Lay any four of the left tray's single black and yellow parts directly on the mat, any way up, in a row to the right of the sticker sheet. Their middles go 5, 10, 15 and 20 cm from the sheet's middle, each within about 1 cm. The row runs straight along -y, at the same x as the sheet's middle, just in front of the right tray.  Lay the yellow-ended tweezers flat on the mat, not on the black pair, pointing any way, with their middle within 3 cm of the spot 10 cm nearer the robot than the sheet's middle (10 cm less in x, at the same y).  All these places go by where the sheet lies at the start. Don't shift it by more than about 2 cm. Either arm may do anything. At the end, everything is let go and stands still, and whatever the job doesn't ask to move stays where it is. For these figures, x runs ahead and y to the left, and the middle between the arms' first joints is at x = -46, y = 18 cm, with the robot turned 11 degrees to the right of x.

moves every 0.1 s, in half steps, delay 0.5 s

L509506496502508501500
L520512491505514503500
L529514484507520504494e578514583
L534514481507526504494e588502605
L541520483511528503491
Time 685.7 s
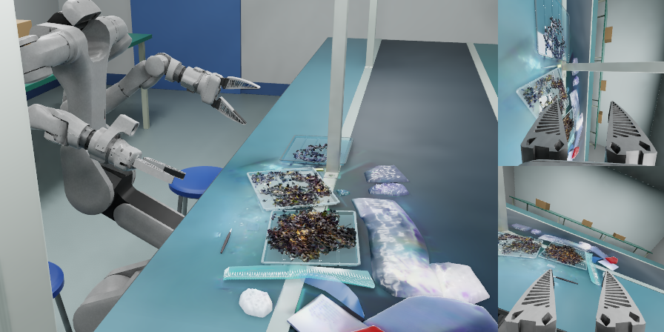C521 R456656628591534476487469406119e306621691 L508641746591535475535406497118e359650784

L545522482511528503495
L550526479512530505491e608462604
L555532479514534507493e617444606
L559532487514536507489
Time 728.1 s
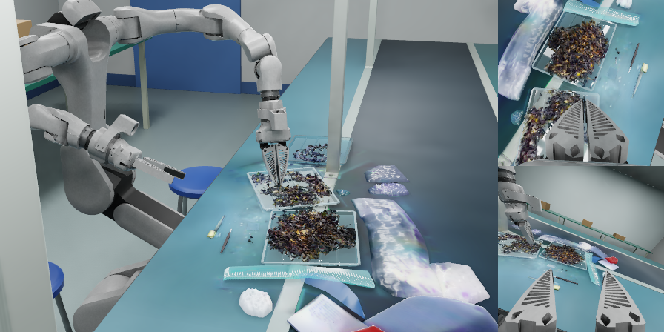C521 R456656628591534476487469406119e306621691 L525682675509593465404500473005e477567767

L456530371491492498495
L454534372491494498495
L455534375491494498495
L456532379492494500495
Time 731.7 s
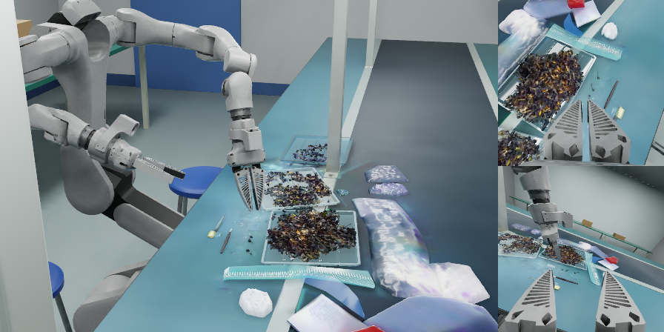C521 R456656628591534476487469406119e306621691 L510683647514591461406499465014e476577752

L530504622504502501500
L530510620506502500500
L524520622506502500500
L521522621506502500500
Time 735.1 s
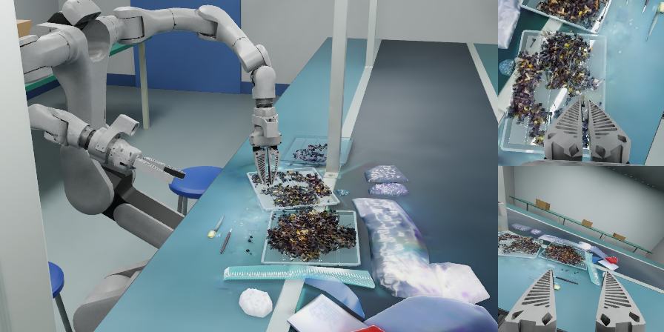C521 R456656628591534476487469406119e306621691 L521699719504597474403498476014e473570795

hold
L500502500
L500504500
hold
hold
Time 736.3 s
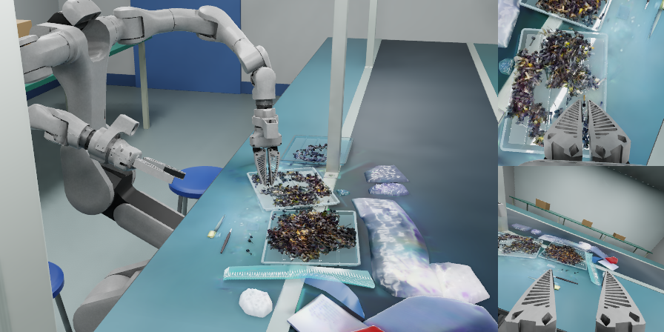C521 R456656628591534476487469406119e306621691 L521700720505597475403498476014e473570795

L498440501
L499452496
L499478496
L496494499
L495496497
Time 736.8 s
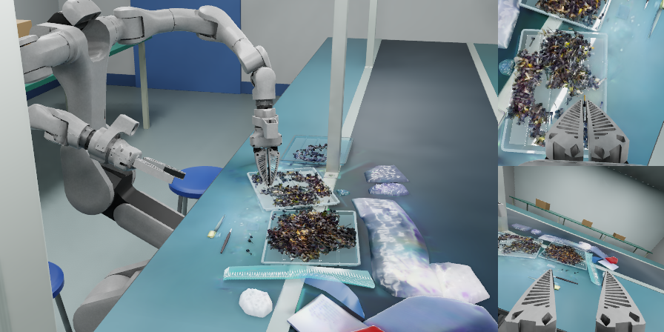C521 R456656628591534476487469406119e306621691 L521696721505597475403499477007e472569795

L495498497
L496498499
L498496499
hold
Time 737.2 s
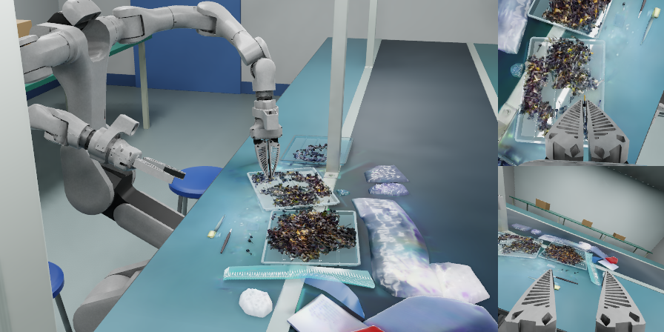C521 R456656628591534476487469406119e306621691 L522692720505597475403500477007e472567796

hold
hold
hold
L497496482
L495494464498498499494
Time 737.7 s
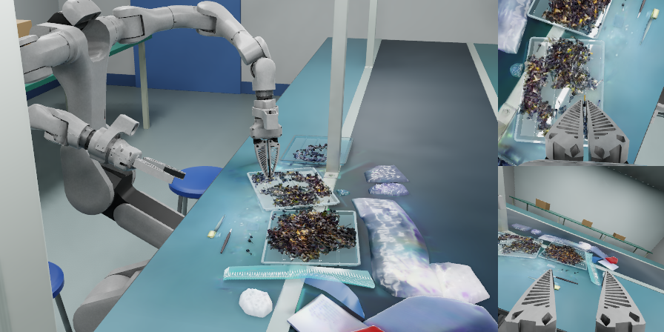C521 R456656628591534476487469406119e306621691 L521692720505597475403499477007e472566796

L493488434493496498494
L484486409493494498494
L482486391493494496494
L478490386493494498494
L477492382491494498494
L480492377491496496494
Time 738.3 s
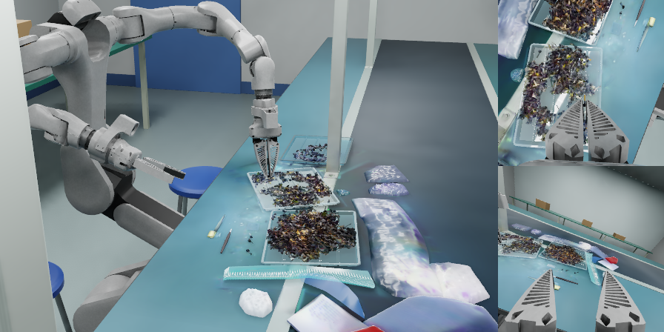C521 R456656628591534476487469406119e306621691 L520689712506596472403499475007e473567793

L478496378491496496494
L477496374491494496494
L479500371491492496494
L478502369489492497494
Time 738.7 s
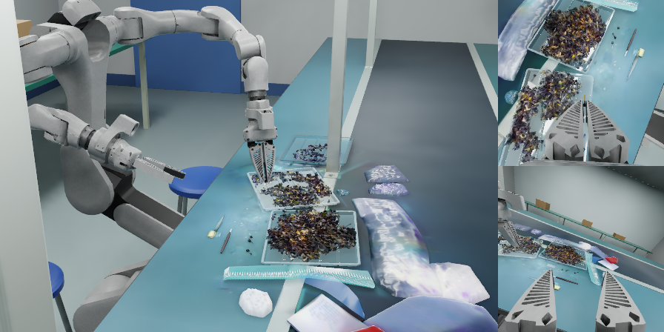C521 R456656628591534476487469406119e306621691 L517684685510593465405499470007e476570781

L478508369487494497494
L478512369486492495494
L476520370486492495494
L474524370487492497494
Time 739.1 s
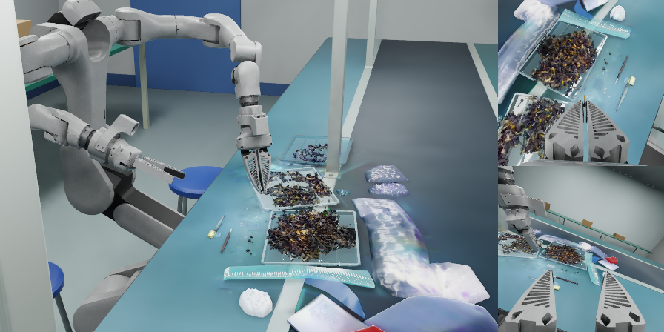C521 R456656628591534476487469406119e306621691 L513682660515590459406500465007e478575767

L477528374488492495494
L479530373488492495494e458548402
L479532381491494496494e449542402
L475534389491494498494
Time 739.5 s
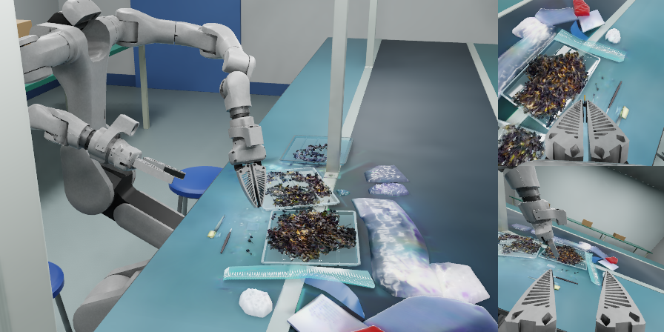C521 R456656628591534476487469406119e306621691 L509684634520586452408498460007e476581750

L478532417493496498494
L484534446495498497494
L493530475
L498524492
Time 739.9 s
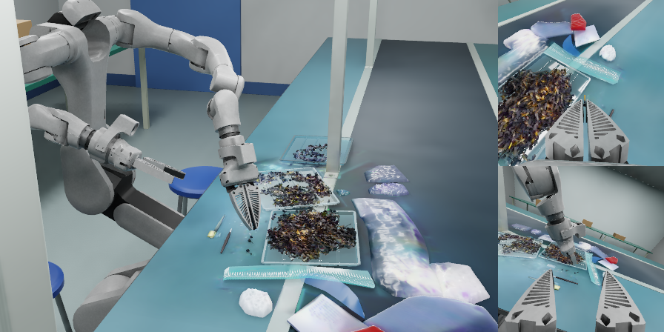C521 R456656628591534476487469406119e306621691 L507689613525581448411498455007e470587734

L504522499
L504522501
L502512501
L502506501
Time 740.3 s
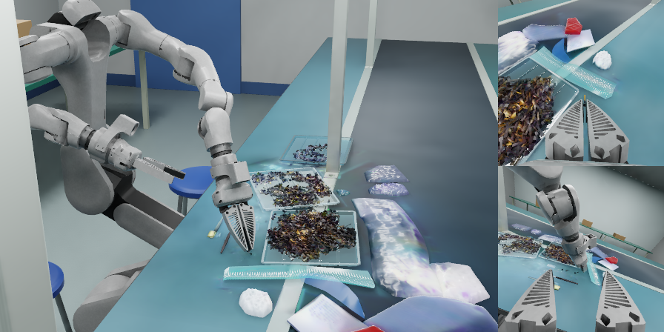C521 R456656628591534476487469406119e306621691 L503695601526579445411497454007e461591722

L504502501499500498514
L506502500499500498510
L506502500499500498508
L504502501
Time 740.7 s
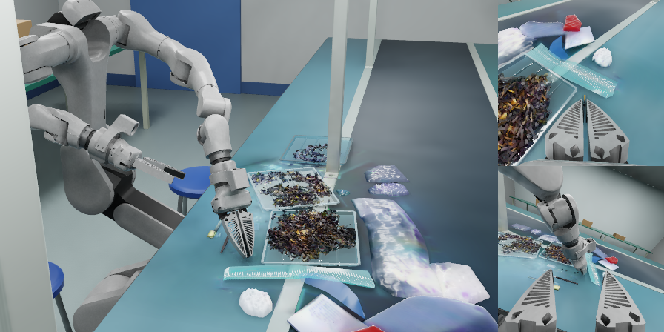C521 R456656628591534476487469406119e306621691 L503698601526579445411497454007e460593720

hold
hold
L504502501
hold
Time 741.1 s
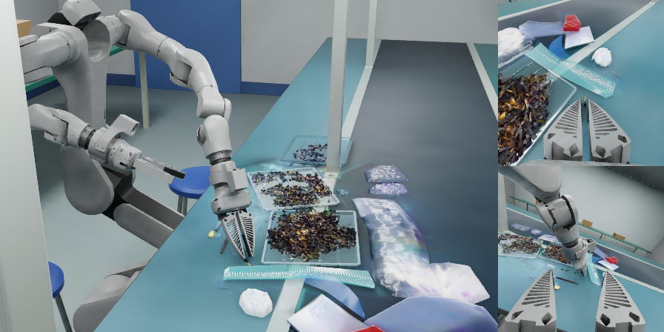C521 R456656628591534476487469406119e306621691 L503698601526579445411497454015e460593721

hold
hold
hold
L498480501
